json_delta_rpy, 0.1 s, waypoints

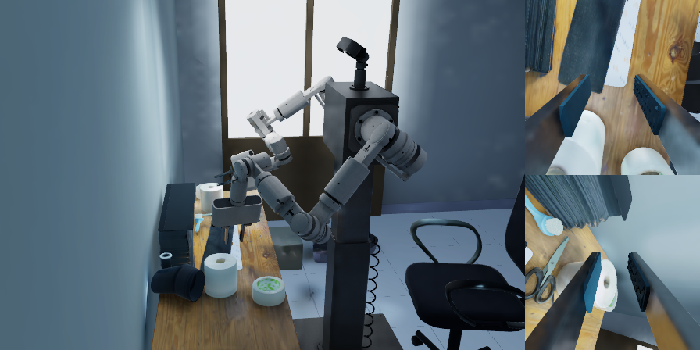R 496 -299 173, 85 -37 -39, 24 -38 89, 27. L 457 151 124, 7 -36 -93, -99 -16 -1, 43. Camera 523 1713 928, -10 -93 -34, -99 11 0

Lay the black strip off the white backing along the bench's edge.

{"right": {"position": {"x": 30.4, "y": 15.4, "z": -6.2}, "rotation": {"roll": -16.1, "pitch": -11.4, "yaw": 15.5}, "grip": 0.28}, "left": {"position": {"x": 11.5, "y": -79.9, "z": -40.1}, "rotation": {"roll": -5.5, "pitch": -4.8, "yaw": -10.5}, "grip": 0.42}}
